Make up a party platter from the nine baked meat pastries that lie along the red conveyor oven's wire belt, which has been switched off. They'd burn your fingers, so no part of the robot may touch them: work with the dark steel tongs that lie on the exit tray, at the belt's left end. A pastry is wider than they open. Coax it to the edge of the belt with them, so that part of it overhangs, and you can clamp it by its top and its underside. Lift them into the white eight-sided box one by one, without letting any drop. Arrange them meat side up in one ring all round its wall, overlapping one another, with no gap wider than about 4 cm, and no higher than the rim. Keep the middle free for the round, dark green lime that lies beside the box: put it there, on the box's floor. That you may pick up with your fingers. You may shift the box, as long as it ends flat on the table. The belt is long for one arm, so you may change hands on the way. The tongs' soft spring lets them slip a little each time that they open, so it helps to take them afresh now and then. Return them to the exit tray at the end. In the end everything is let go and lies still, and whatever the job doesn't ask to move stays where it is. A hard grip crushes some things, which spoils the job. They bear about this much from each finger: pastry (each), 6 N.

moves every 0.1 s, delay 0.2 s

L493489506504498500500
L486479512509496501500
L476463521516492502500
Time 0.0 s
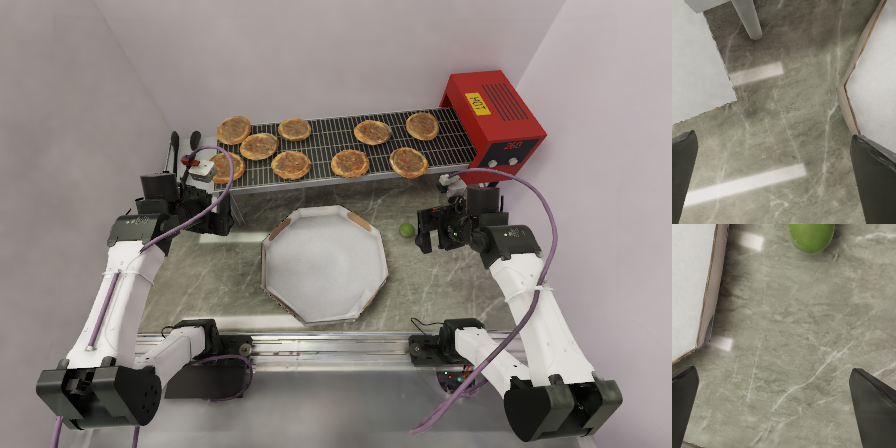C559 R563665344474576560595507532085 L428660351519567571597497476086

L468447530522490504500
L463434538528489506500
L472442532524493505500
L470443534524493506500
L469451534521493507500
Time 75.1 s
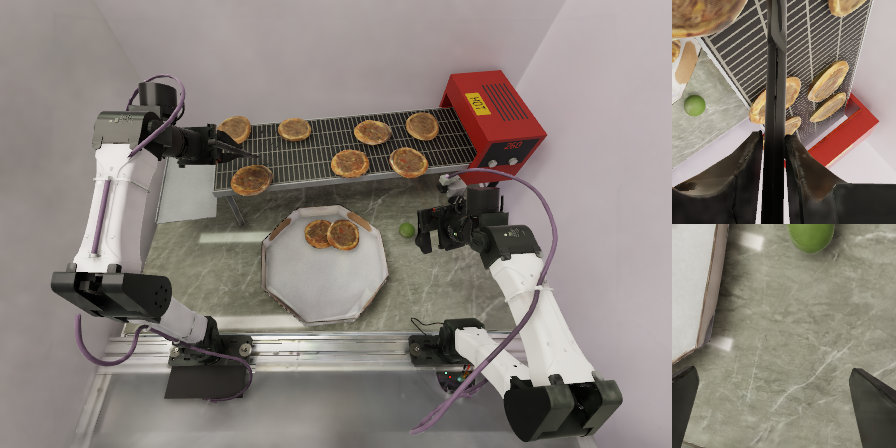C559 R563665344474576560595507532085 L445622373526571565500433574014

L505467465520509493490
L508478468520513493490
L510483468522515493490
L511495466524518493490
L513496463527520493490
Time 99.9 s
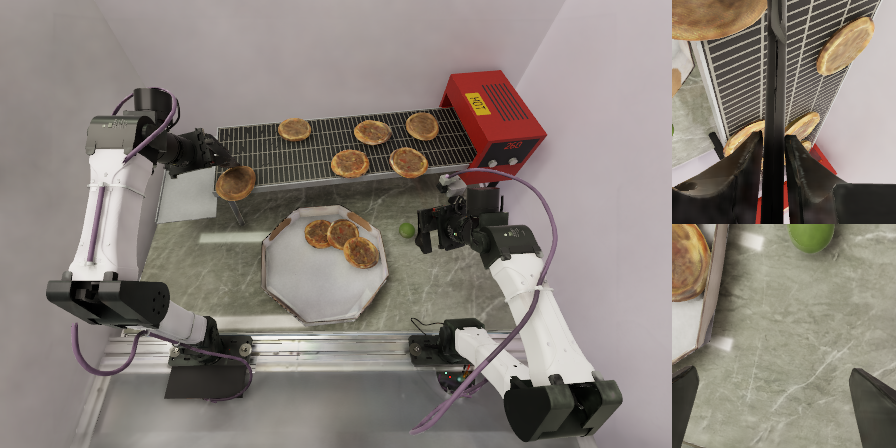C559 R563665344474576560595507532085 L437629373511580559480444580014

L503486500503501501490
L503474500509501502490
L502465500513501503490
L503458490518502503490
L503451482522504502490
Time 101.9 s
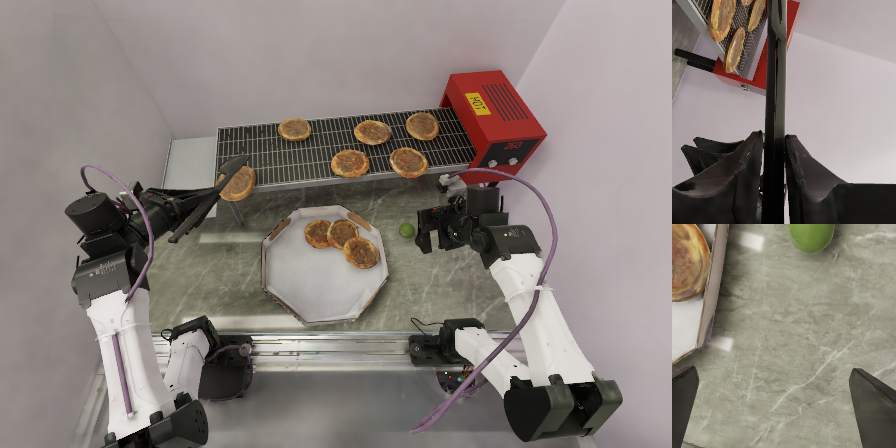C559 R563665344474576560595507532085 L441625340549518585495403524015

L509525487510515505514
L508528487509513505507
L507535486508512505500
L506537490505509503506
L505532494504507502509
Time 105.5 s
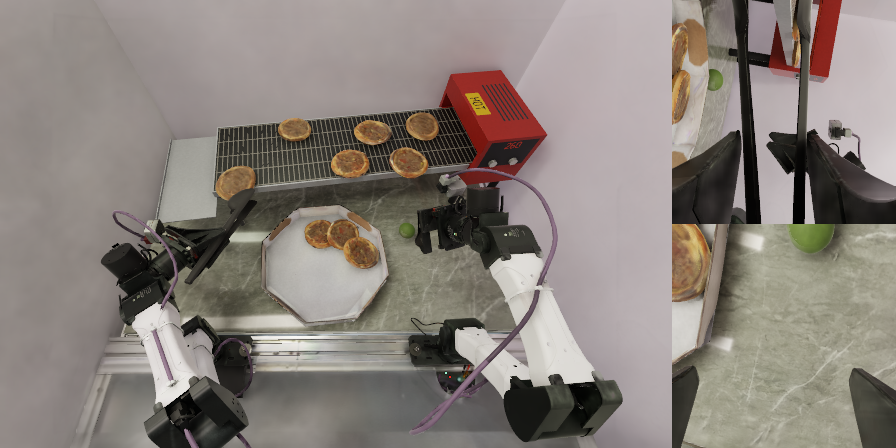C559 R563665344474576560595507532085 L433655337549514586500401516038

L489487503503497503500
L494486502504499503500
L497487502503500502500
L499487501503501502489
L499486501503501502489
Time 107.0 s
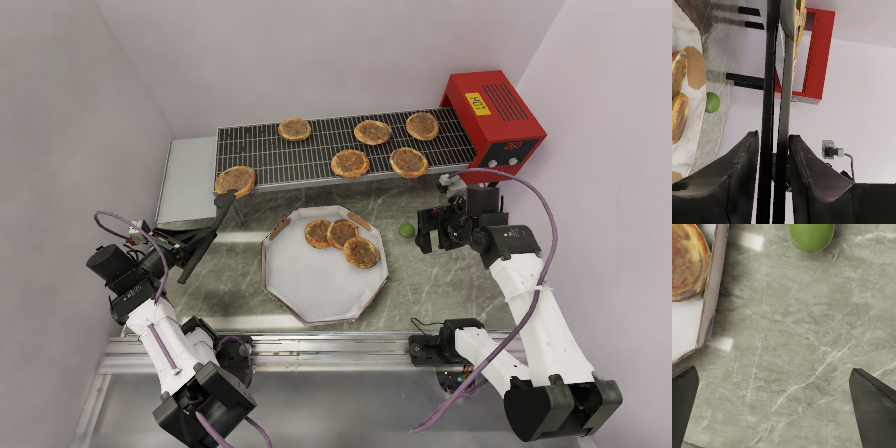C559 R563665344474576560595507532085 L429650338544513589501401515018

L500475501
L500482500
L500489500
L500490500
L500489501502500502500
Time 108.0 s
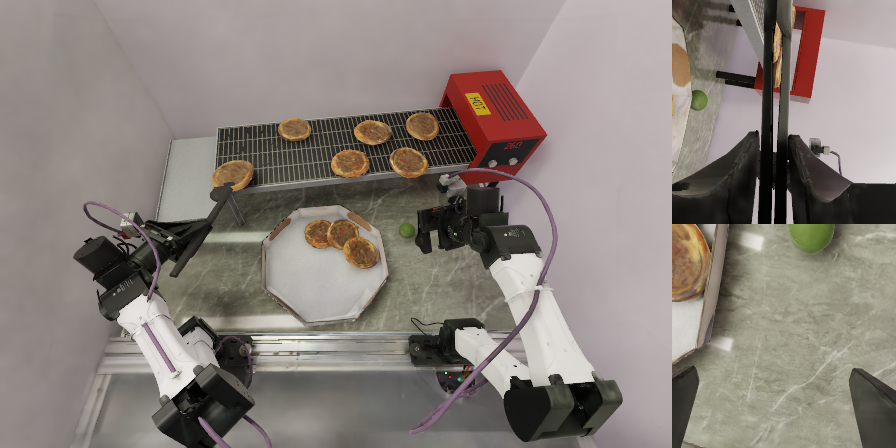C559 R563665344474576560595507532085 L429644338544513589501401515018

L500497500
hold
hold
hold
hold
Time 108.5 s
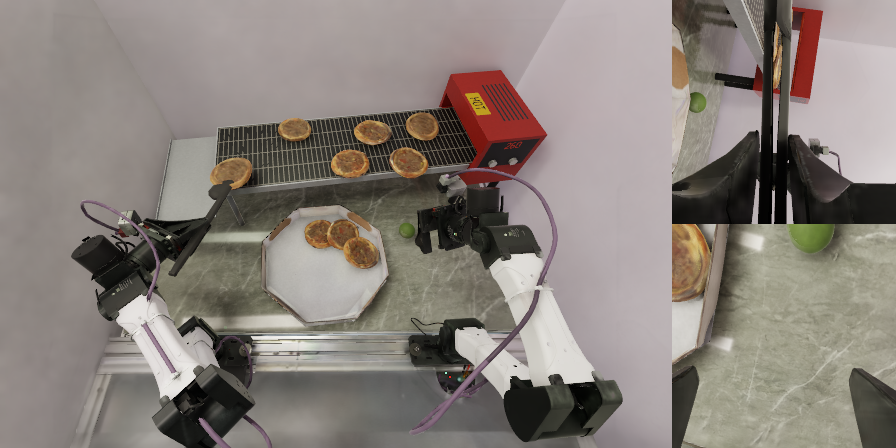C559 R563665344474576560595507532085 L429643338544513589501401513018

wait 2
L509497498502504502500
L517494497504509504500
L529490495507514507500
L537487495509518509500
L541490493511520509500
L540492493511520509500
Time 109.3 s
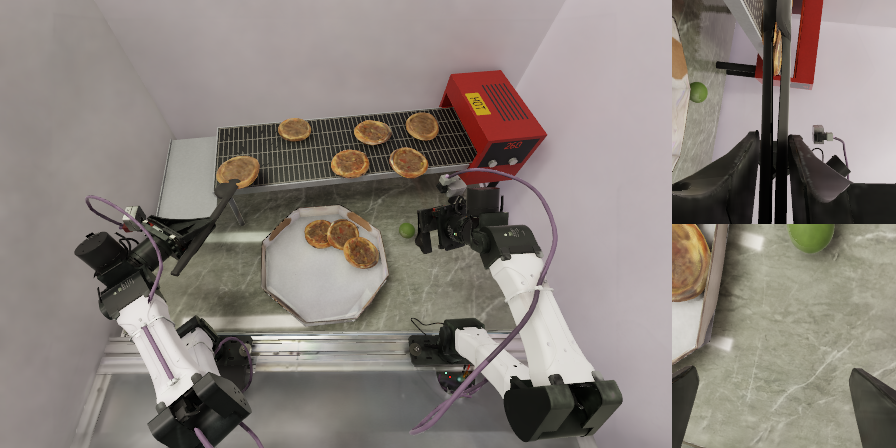C559 R563665344474576560595507532085 L436640337554511584507401508018

L537499494510518508500
L537505495508517507500
L536512496506516506500
L535520497504516505500
L532529498500514504500
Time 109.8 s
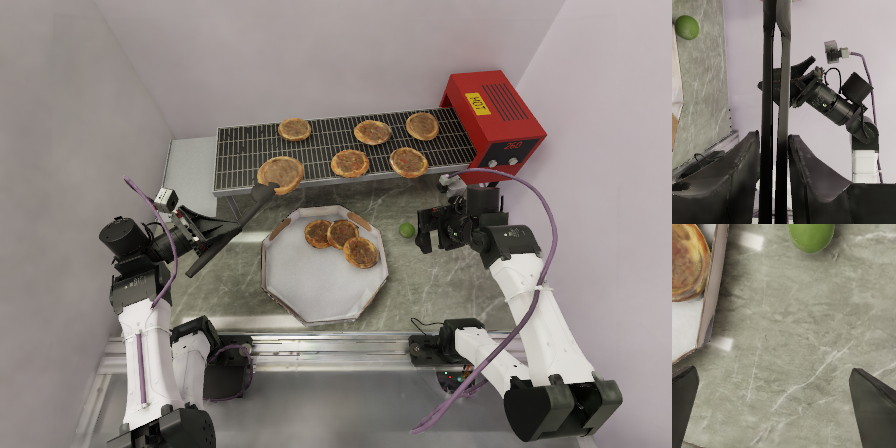C559 R563665344474576560595507532085 L453636331576506564515401492018

L531537498497513504500
L530541496495512504500
L530542495495512505500
L528544493493511505500
L527545491492511506500
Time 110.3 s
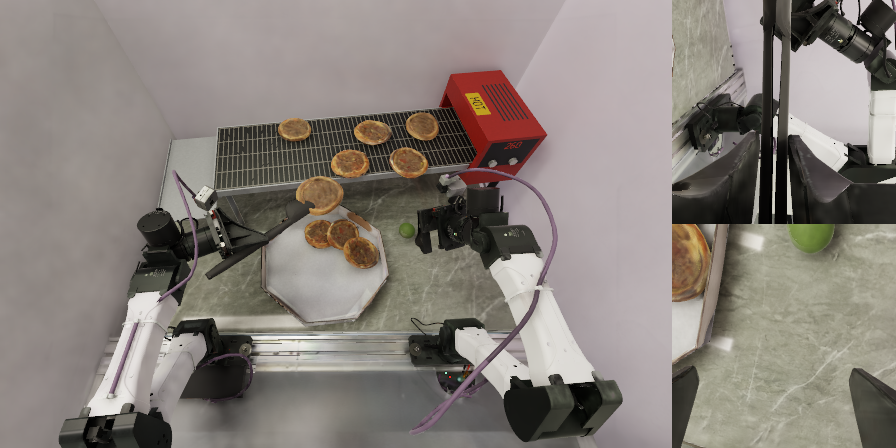C559 R563665344474576560595507532085 L467644327590509543515401491018

L524547489491510506500
L523547486490510506500
L521548484488510507500
L519548482487510508500
L512536487492507506500
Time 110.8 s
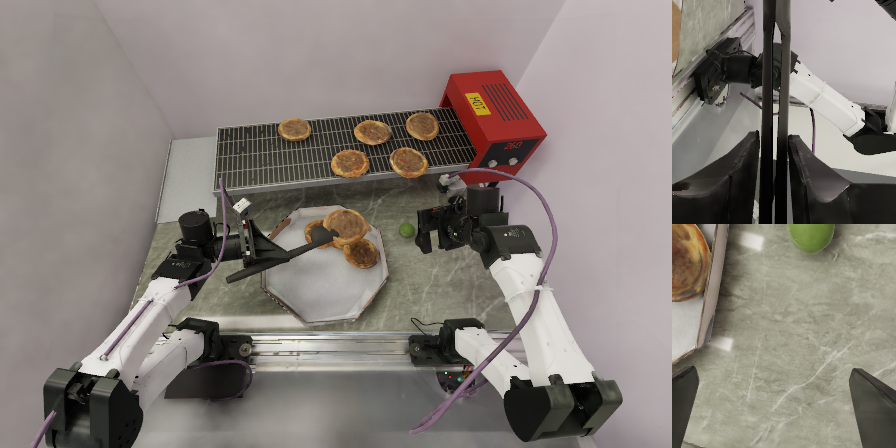C559 R563665344474576560595507532085 L477658322596518523518402503018

L511535488493505507500
L510534489494503508500
L511532489495503508500
L510532491495501509500
L508530495497499510500
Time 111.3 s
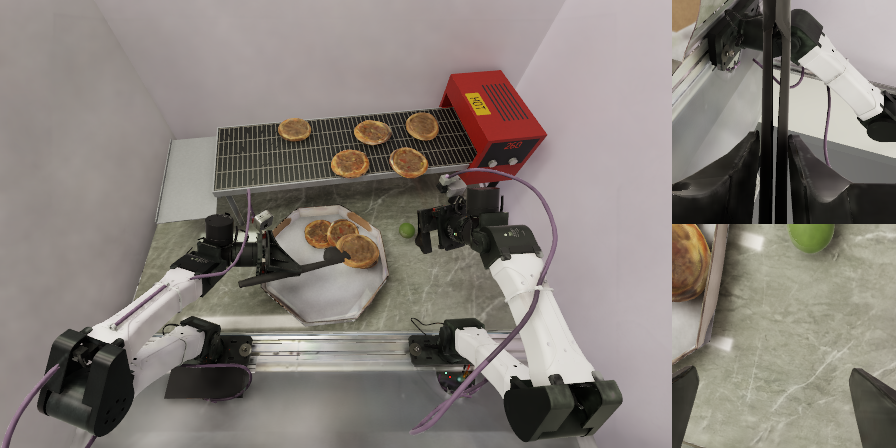C559 R563665344474576560595507532085 L483666318596526511524404511018

L507528496497499509500
L505526497497498509500
L504524497498498508500
L504522497498498508500
L505521497498499507500
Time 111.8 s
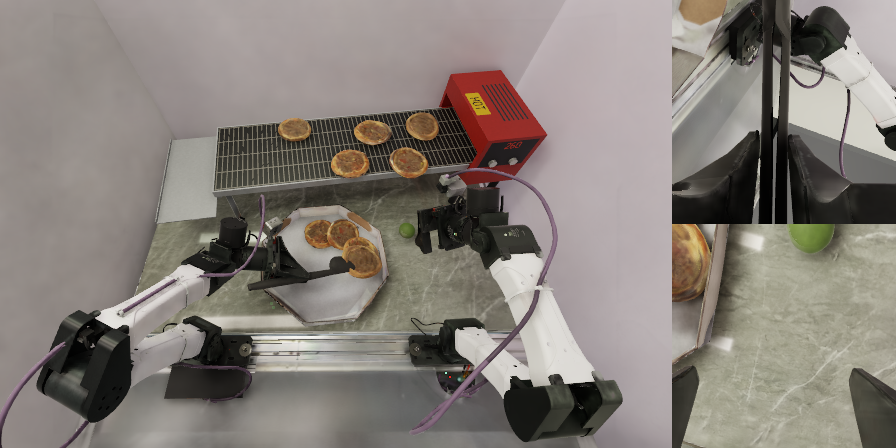C559 R563665344474576560595507532085 L486671317594533509531406514018

L505521497497499507500
L503518498498498506500
L502514498499498505500
L500510499500498504500
L500509499500499503500
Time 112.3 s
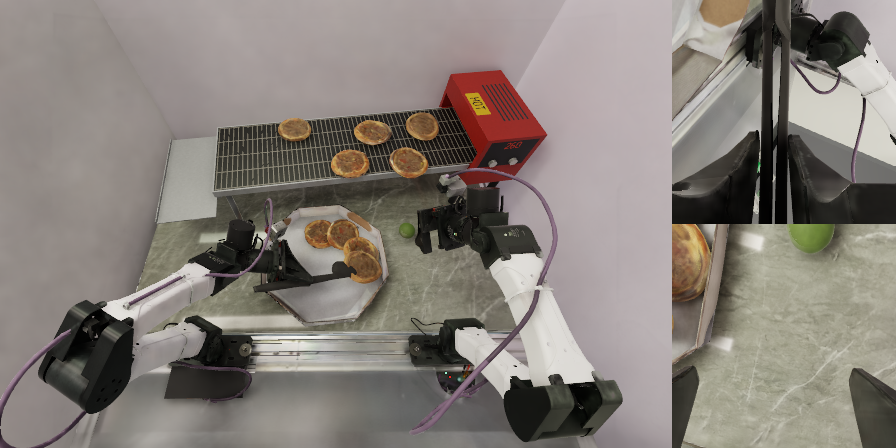C559 R563665344474576560595507532085 L488675316592538509536408516018

L500509498
L500508498
L500508498
L499507498
L499506498
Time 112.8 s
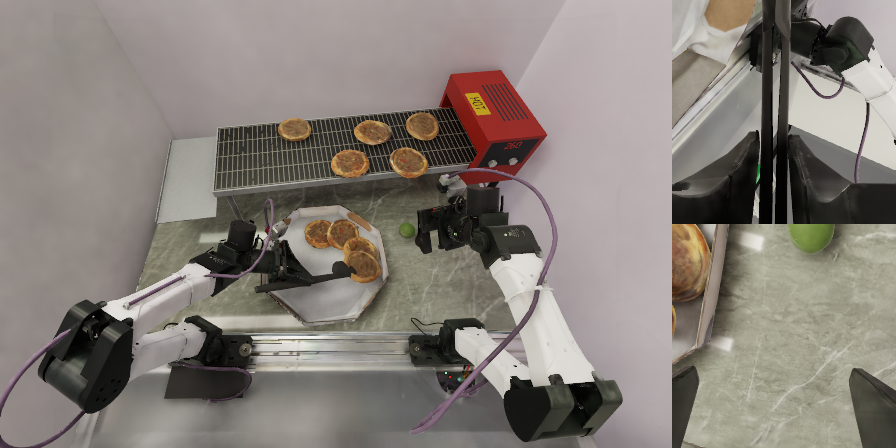C559 R563665344474576560595507532085 L488676316592539509537409516018

L499505498
L499504498
L499502499
hold
hold
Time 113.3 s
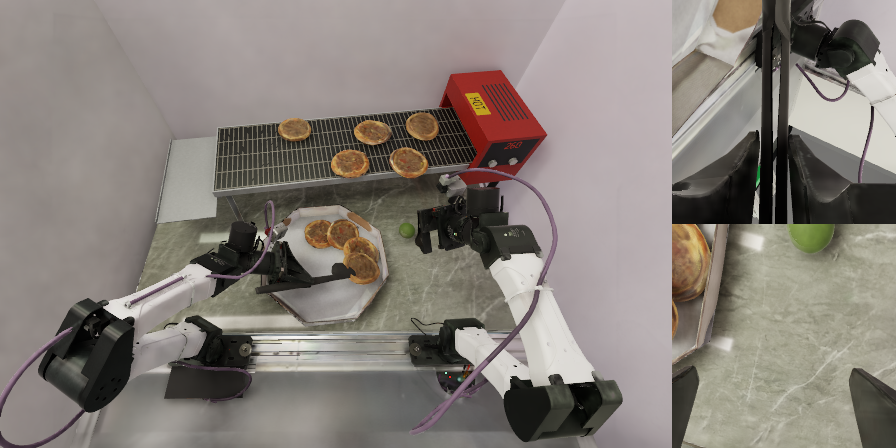C559 R563665344474576560595507532085 L488677316591541509539409517018

hold
L503503499
L505507498
L508510497
L509510498
L507507501500498499514
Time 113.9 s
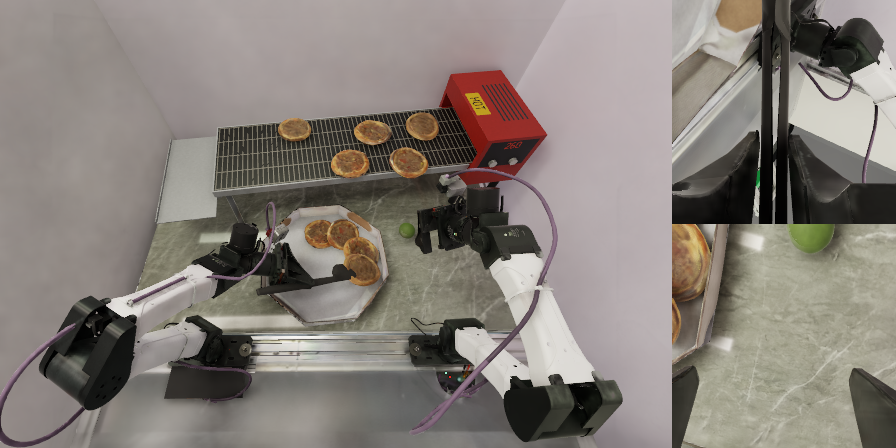C559 R563665344474576560595507532085 L489680314591541508539410516018

L504505504500498499512
L501505504500498499509
L499506503
L495507501
L492507500
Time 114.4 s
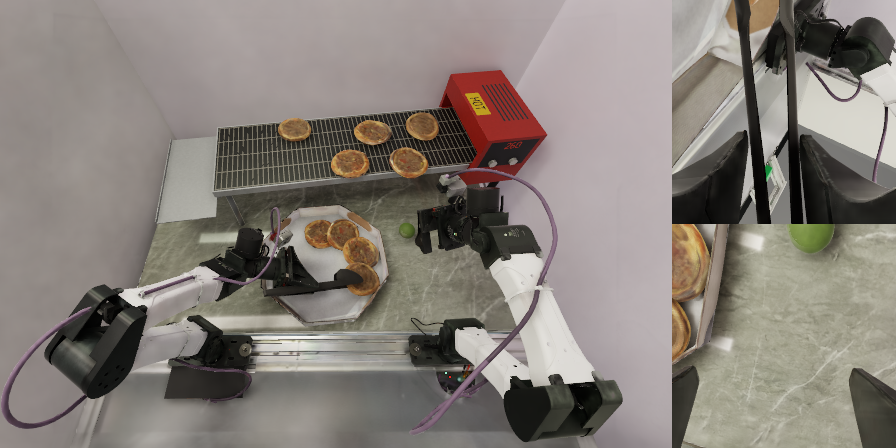C559 R563665344474576560595507532085 L490683314591540508539409516030

L488507497
L484506497
L482503495
L481500492
L478498488
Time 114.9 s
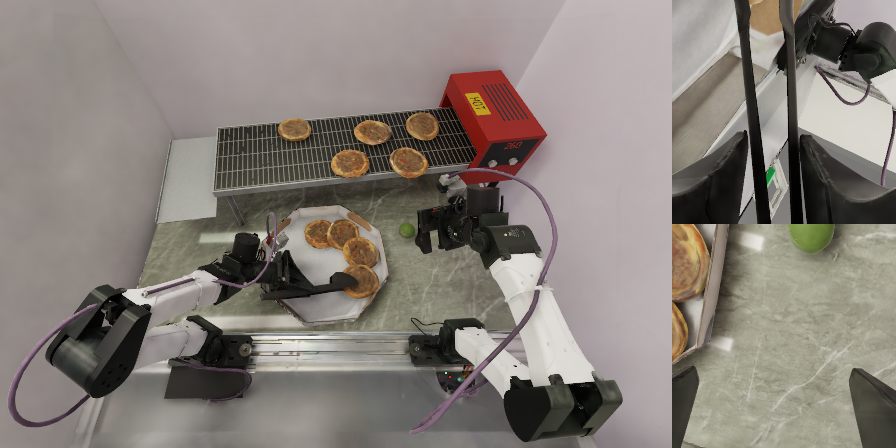C559 R563665344474576560595507532085 L486687313591541510539410517030

L476498486
L476492484498503497500
L477488482498503494500
L483478485499503491489
L488470489501503489489
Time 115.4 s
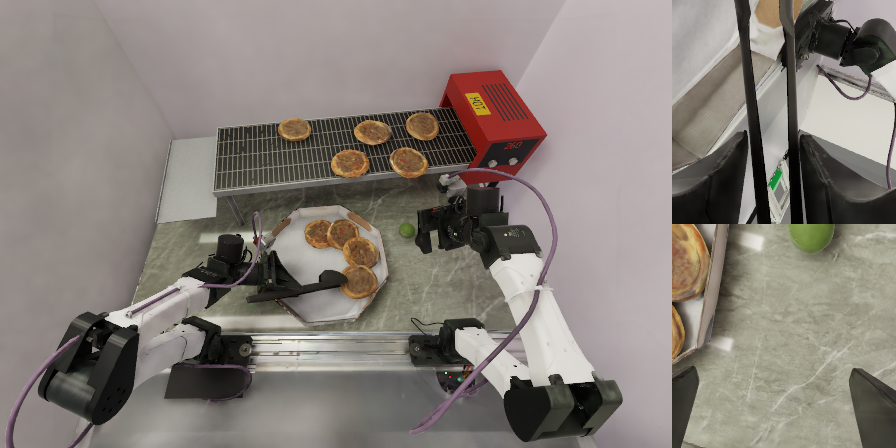C559 R563665344474576560595507532085 L478684313591538514537408513030

L496460503501500493489
L500452517502497497495
L503443531503493500493
L504440539503490502495
L502445541500486504494
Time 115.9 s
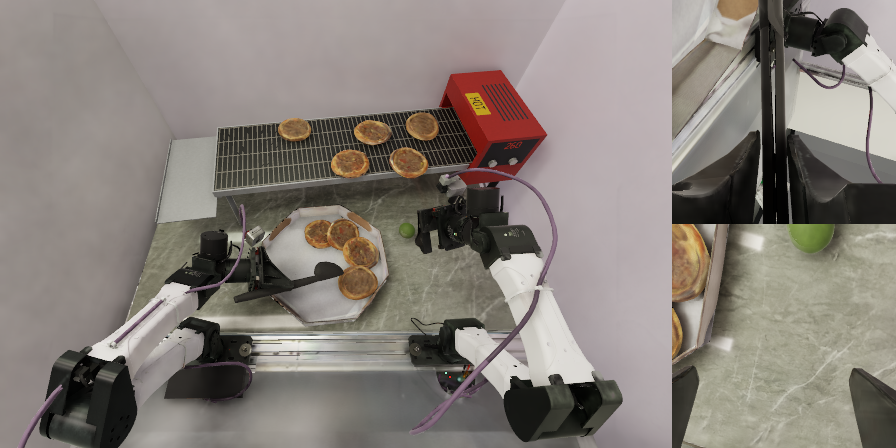C559 R563665344474576560595507532085 L476670316594530518529405505016

L501450541498484505495
L499451540497482506493
L498450540497481505493
L498450541496480505487
L497452541495480505490
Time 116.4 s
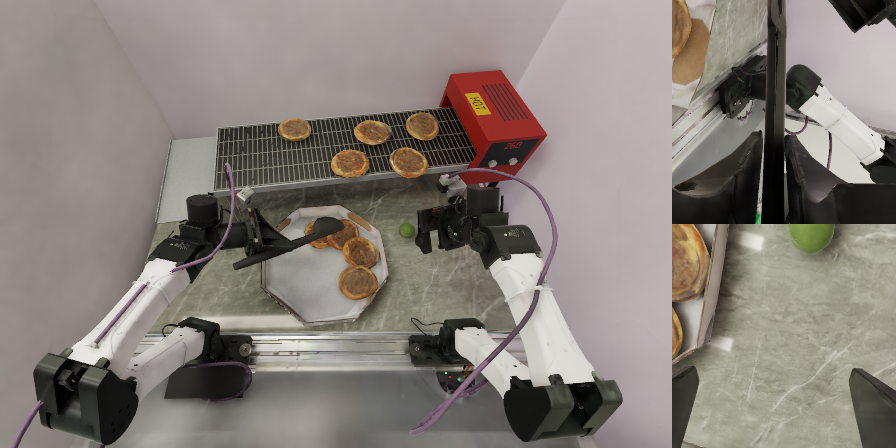C559 R563665344474576560595507532085 L477649332588531535532405502015

L496454543493479504490
L494455544493477504490
L493459546492476503490
L492461547491475503490
L491468547491475502490
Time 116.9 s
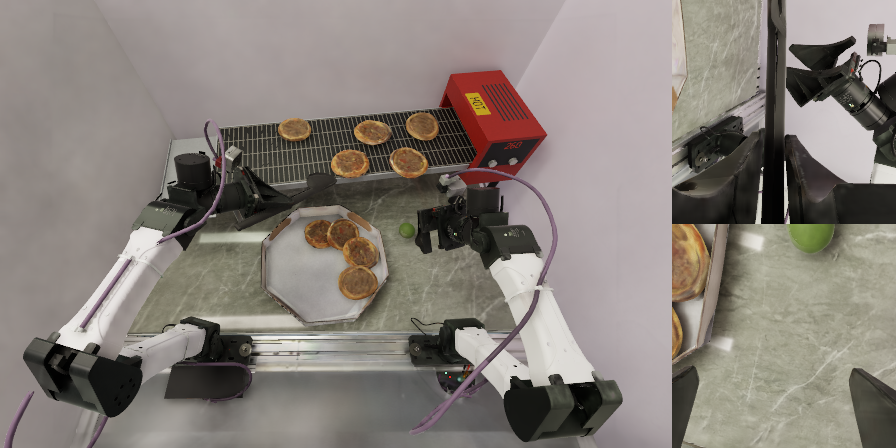C559 R563665344474576560595507532085 L477628351576536555535407512015

L490473546491476502490
L490480538492479501490
L490483539492479500490
L490484540493479500490
L491484539493481500490
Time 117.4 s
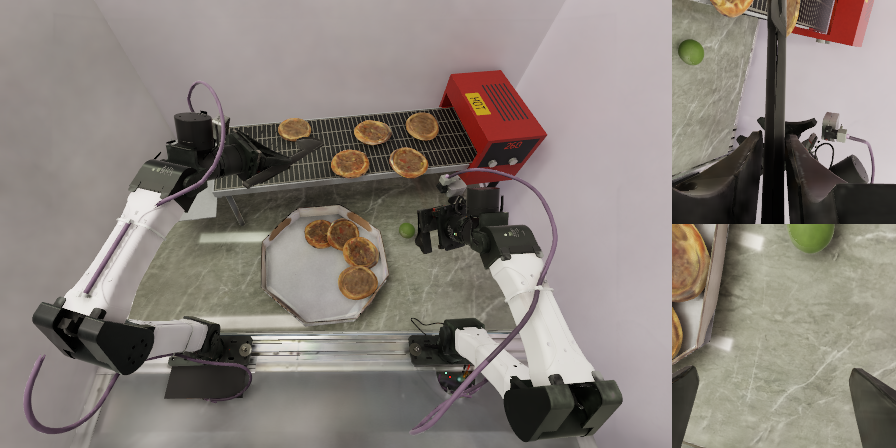C559 R563665344474576560595507532085 L475620366562541567532409526015

L491486542494481499490
L490488543494480499490
L490490541494481499490
L491491543495481498490
L491493543496481498490
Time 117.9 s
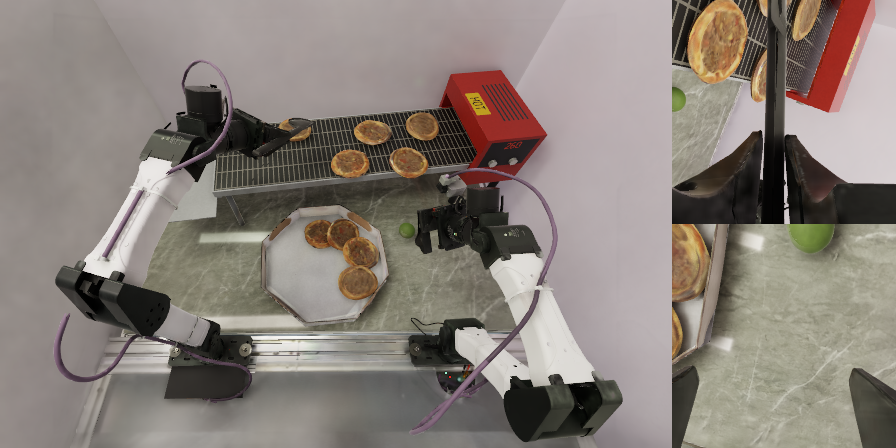C559 R563665344474576560595507532085 L474618383548546575526411538015

L492494543496481497490
L492496545497482497490
L493497545497482496490
L493498545498482496490
L493498543499483495490
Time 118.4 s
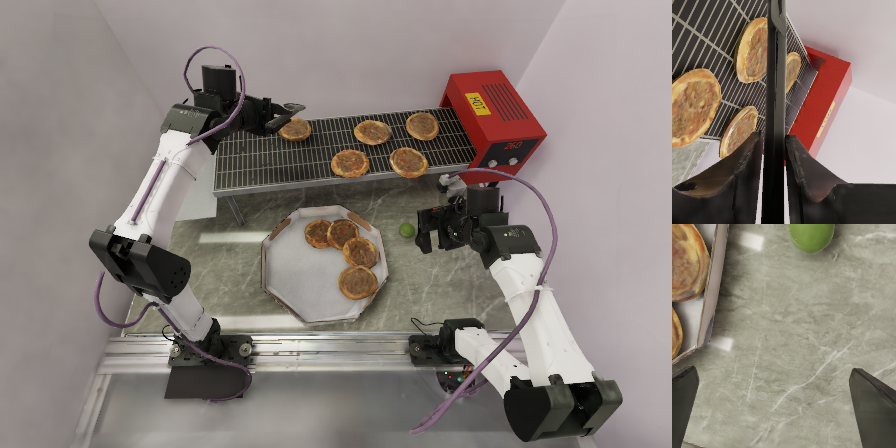C559 R563665344474576560595507532085 L473619401536549580517413546015

L493497538500485495490
L494495531500487495490
L494492525501488495490
L494491520501490496490
L493491515501491497490
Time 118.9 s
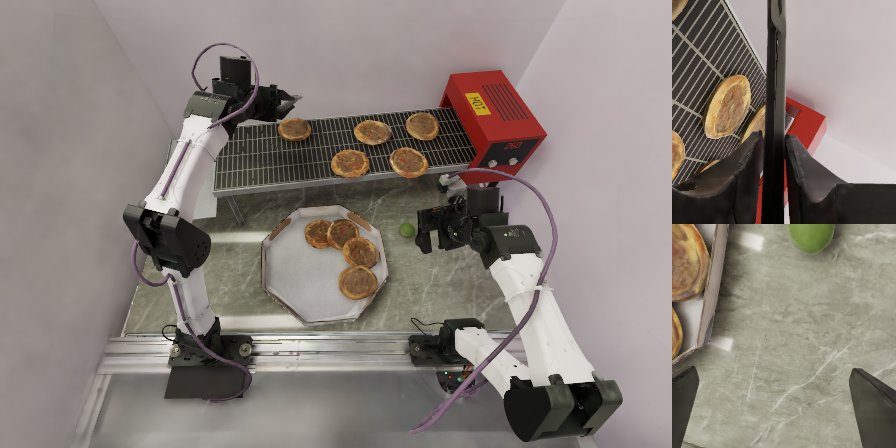C559 R563665344474576560595507532085 L473622416527549583506413549015

L494491513501492497490
L494492511501493498490
L494493510501493498490
L494493510501493498490
L494493509501494498490
